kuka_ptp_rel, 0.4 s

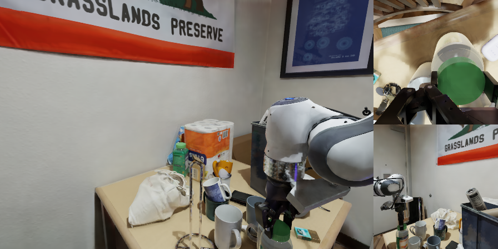R joints 1 -3 17 -143 -6 137 39, 438 127 157, -1 -9 -100, 31 95 -8, 60. Camera 268 577 526, 77 -61 -20, -62 -78 1

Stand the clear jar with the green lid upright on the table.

GRIP(19.7)
